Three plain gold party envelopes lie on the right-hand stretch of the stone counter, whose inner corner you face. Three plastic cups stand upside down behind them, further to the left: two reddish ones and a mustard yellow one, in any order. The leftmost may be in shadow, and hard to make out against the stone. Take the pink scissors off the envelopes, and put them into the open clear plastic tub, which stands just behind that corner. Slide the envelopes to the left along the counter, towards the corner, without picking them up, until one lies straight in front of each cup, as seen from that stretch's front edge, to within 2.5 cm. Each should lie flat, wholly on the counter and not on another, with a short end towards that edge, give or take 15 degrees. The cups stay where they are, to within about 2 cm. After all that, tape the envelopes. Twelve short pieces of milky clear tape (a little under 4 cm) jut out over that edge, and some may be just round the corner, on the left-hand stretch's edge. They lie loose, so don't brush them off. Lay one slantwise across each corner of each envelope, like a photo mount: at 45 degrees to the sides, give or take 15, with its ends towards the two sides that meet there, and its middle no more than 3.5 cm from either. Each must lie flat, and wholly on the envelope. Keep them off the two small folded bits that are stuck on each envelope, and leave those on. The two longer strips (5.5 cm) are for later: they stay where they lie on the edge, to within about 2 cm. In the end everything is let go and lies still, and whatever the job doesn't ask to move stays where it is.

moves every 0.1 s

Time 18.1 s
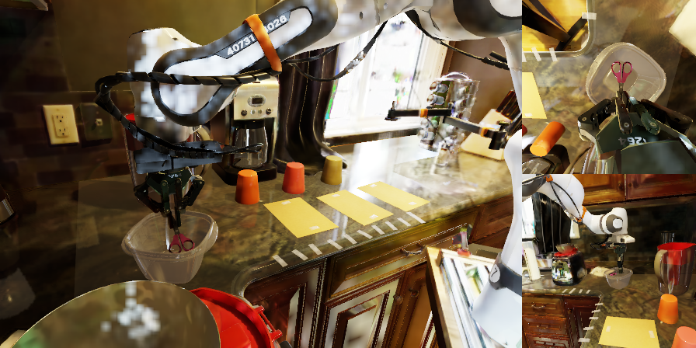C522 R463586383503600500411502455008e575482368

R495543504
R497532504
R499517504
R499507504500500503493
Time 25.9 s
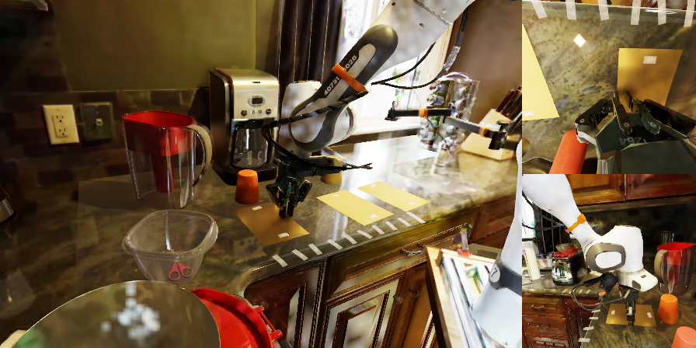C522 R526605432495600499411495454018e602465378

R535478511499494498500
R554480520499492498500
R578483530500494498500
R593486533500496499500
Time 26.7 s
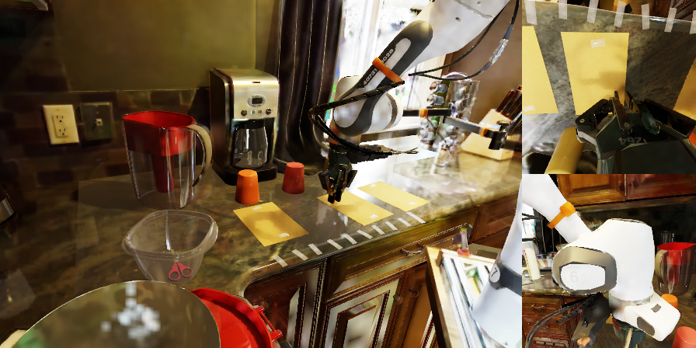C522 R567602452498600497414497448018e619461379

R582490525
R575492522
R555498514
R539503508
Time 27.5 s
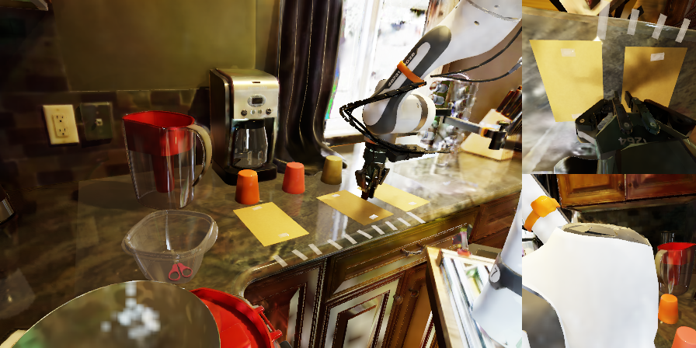C522 R592604461497600498415496447018e625460380

R501505496
R500503496
R500502496
R500503496
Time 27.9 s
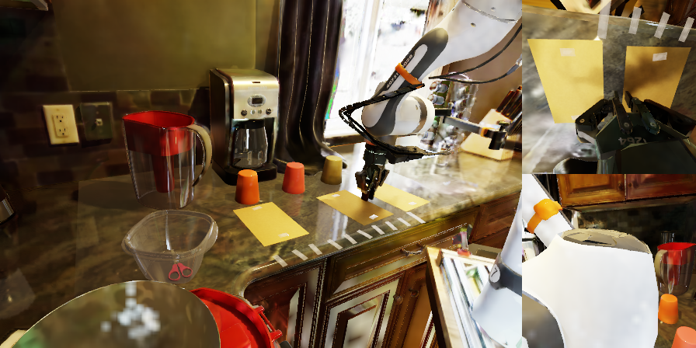C522 R592605461497600498415496447018e624460381

R500503496
R500503496
R500503495
R500503495
R500503495
R500503495
R500503495
R500503495
R497504495499501500500
R494504495499503500500
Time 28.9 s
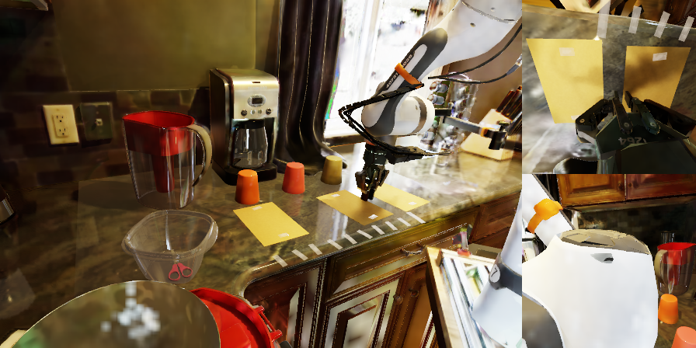C522 R592605461496600498415496447018e624460381

R489504490499505499500
R484504486499507499500
R480504482499508499500
R478504479499508499500
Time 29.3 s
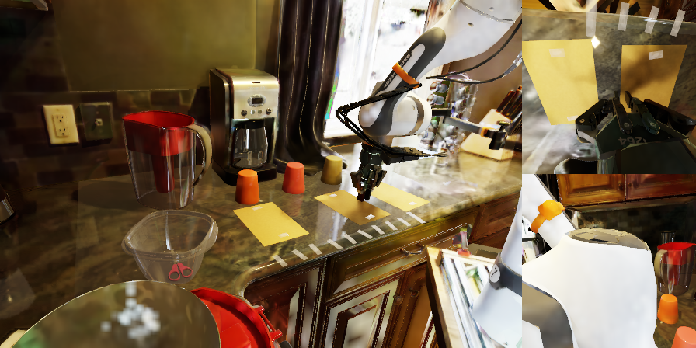C522 R588605460496600498412495452018e623460381

R478504477499508499500
R479504476499507499500
R480504476499506499500
R480504475499504499500
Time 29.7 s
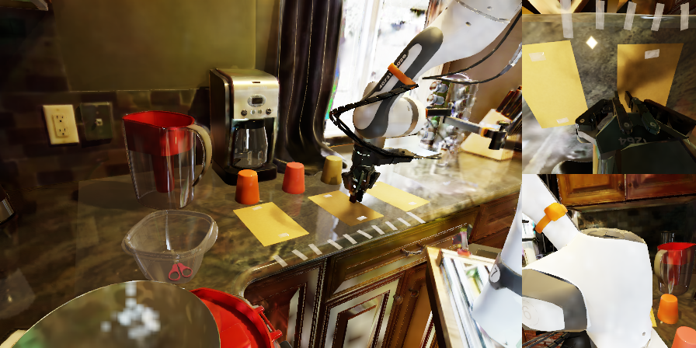C522 R582605457495600499410495457018e622460380

R480504475499503498500
R479504475
R480504476
R480504477499500498500
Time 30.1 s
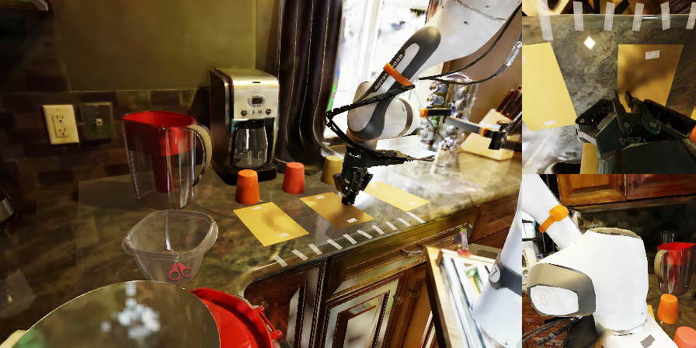C522 R574605453495600499409495458018e621460380

R481504479499499498500
R481504480499498498500
R484504483499498498500
R486504485499498498500
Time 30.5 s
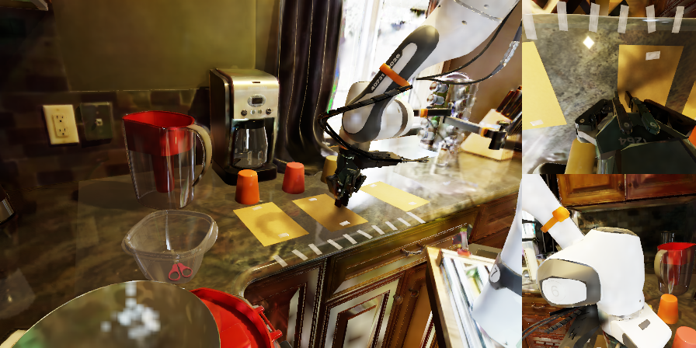C522 R569605450495600499410495456018e620460379

R492498489
R496492492
R505485497
R514477501
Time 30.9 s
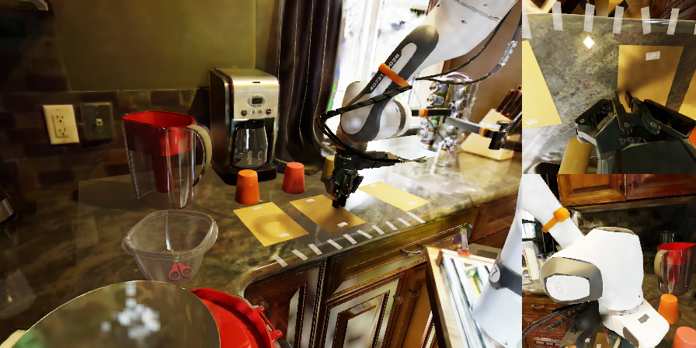C522 R567605448495600499411495454018e620460379

R534477510503498501500
R553479518507495505500
R576483522510493508500
R589487521512491510500
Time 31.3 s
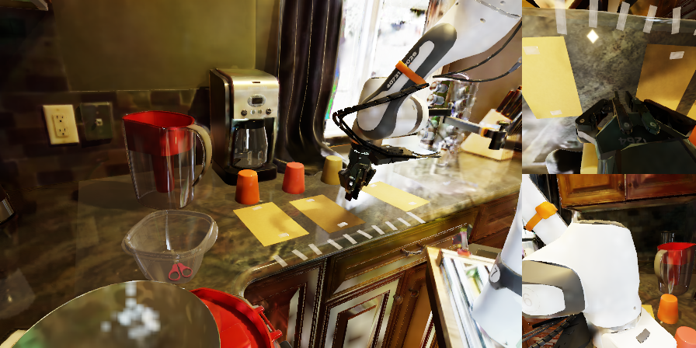C522 R577602455494600504413496451018e626459377

R595489515509493509500
R593489510505495506500
R587489514503497505500
R582489522502497504500
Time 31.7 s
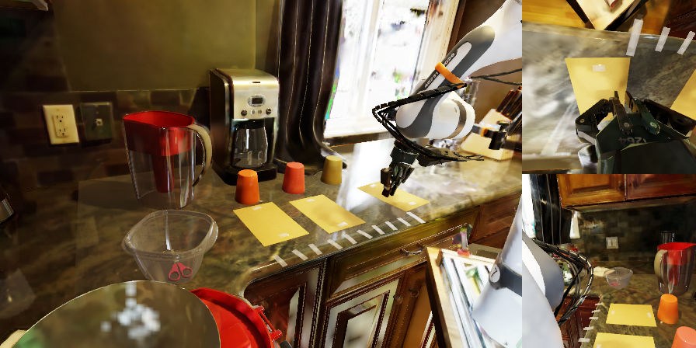C522 R608601462489599511415496448018e639459374

R572492527501497503500
R564495531500498502500
R541500532
R524507532498498500500
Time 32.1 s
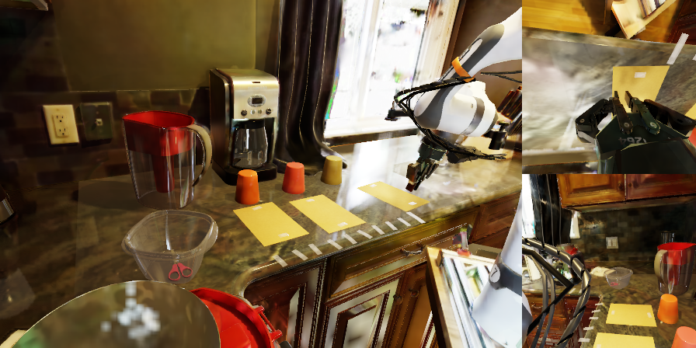C522 R631600471485598514415495447018e643459375

R509512523497498499500
R503515514497497497500
R501512507497497496500
R501508502497498497500
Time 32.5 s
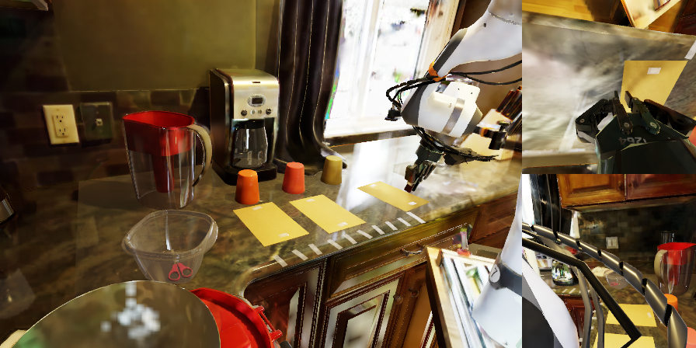C522 R633603477485598514416495446018e630461384

R500503500497499499500
R498499499
R497498498498499503500
R496497497498500503500
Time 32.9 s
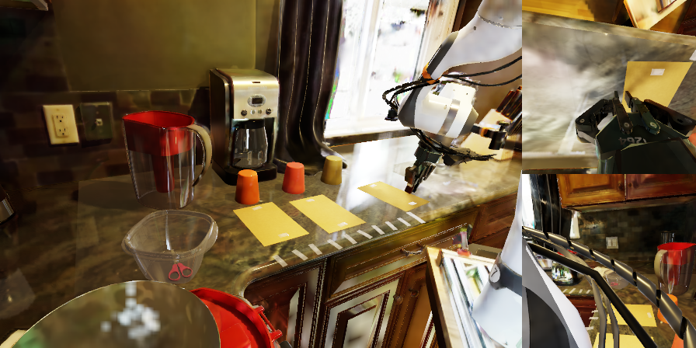C522 R634604477488599513416497446018e626461386

R497497498498500503500
R497498498
R497498499
R497498499
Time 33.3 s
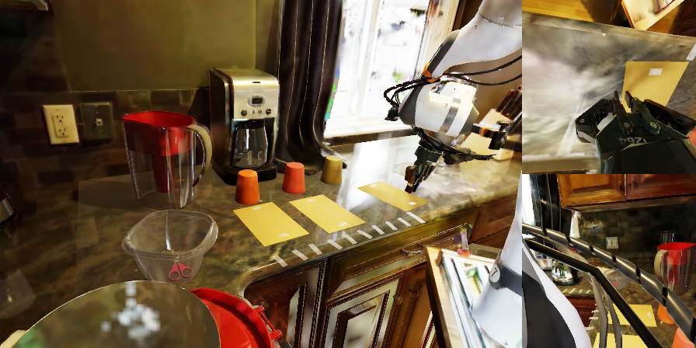C522 R634604477487599511416495446018e626461385

R498499499
R498499499
hold
hold
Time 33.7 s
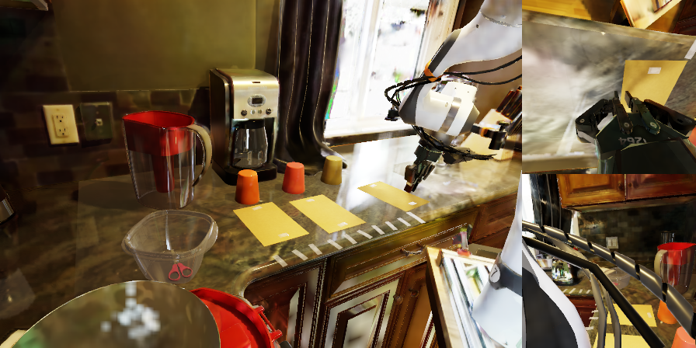C522 R633603477486598511416494446018e627461385

hold
R501501498
R501501498
R501501498
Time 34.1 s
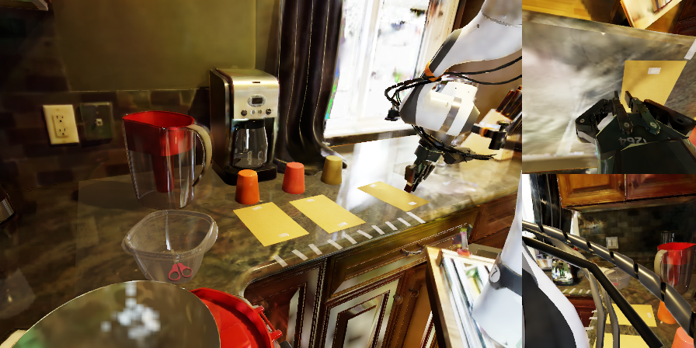C522 R633603477486598511416494446018e627461385

hold
hold
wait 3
R500502501
R500505501
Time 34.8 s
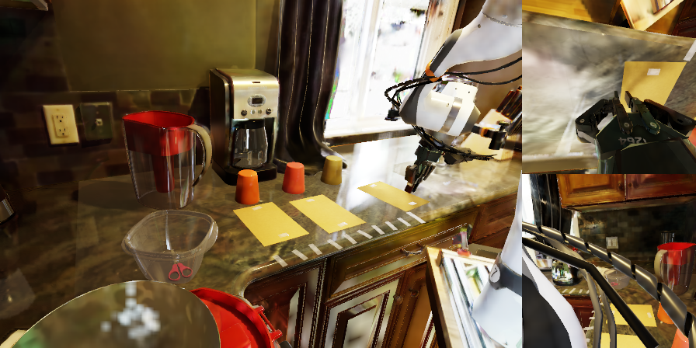C522 R633604476486598511416494445018e628461385

R499507501
R499508502
R497509500
R495509498500498498500
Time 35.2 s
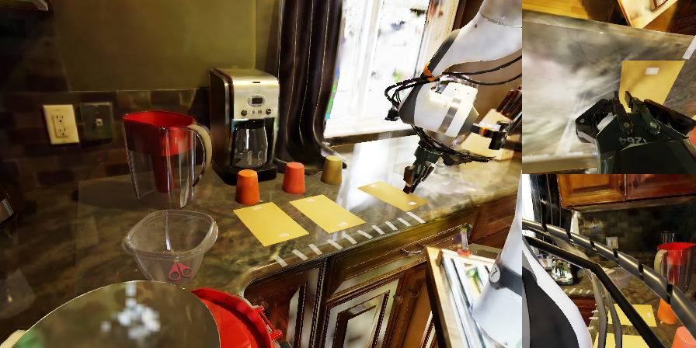C522 R631604476484598511416492446018e627461385

R490509495501497497500
R485509492501497498500
R480508488501497498500
R475508483500496498500
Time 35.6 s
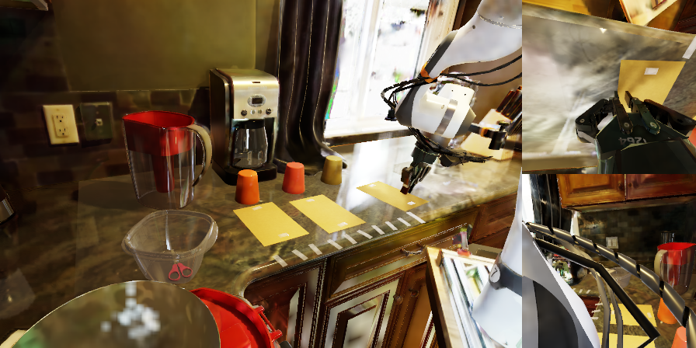C522 R629605476485598512417495444018e627461385

R471508478499497499500
R468506474
R468506472
R468504471
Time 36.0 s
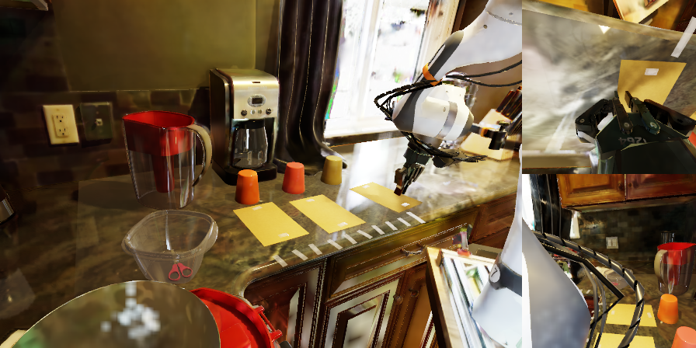C522 R623605473487598512419496442018e630460383

R469504471
R471504472
R474504474
R477504477
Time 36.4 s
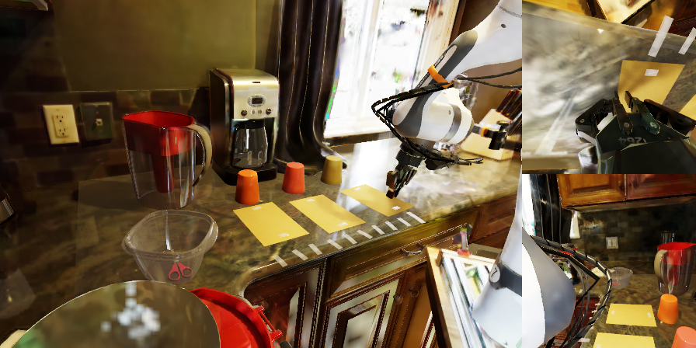C522 R613605466485598511419494441018e636460379

R484505482
R487504485499502500500
R490505487
R492505487
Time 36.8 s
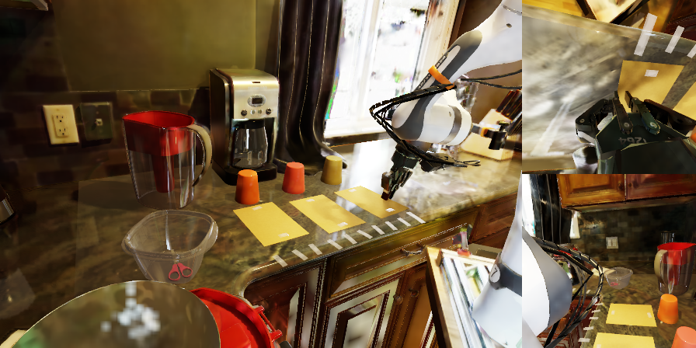C522 R608605463484598511419493442018e638459378

R493505488500502499500
R495506489
R495506490
R494506489499502498500
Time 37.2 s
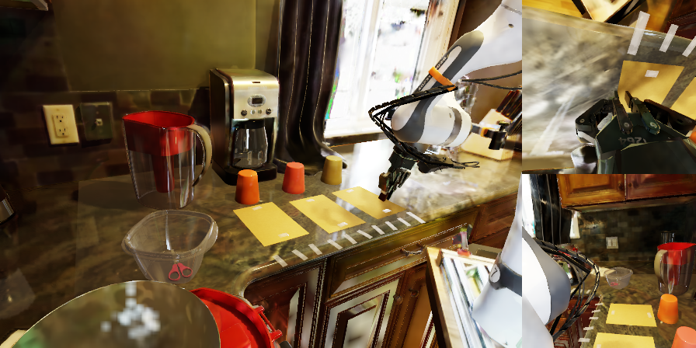C522 R606605462484598512418494443018e638459377

R494507489499502498500
R496507490
R499506492
R502506492
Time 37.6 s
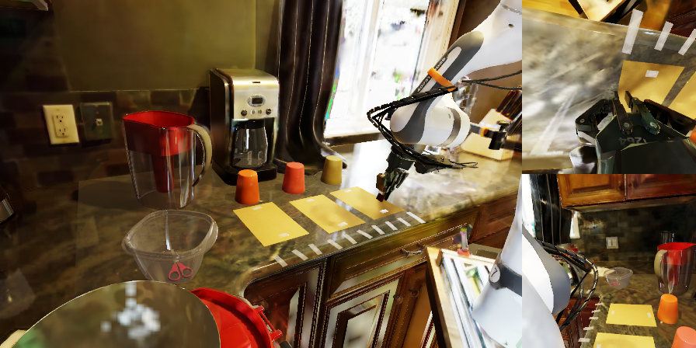C522 R604605461484598512418494444018e637459377

R502506493
R500500500500500500500
hold
hold
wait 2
